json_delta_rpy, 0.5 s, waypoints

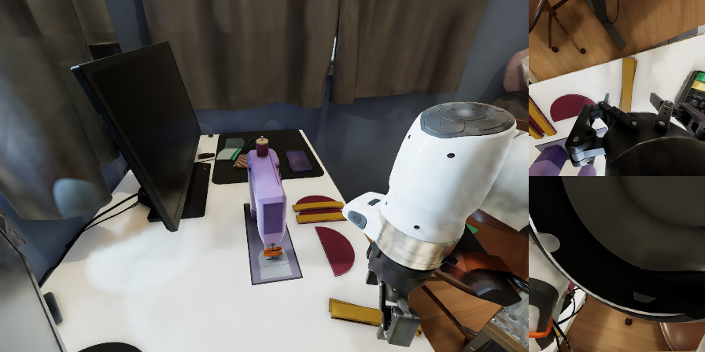R 190 427 40, 0 1 -100, -79 62 1, 89. Camera 98 691 460, 74 -39 -55, -48 -88 -2

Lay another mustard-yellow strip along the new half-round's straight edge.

{"arm": {"position": {"x": -1.4, "y": -5.6, "z": -18.2}, "rotation": {"roll": -0.4, "pitch": 0.1, "yaw": -0.7}}}
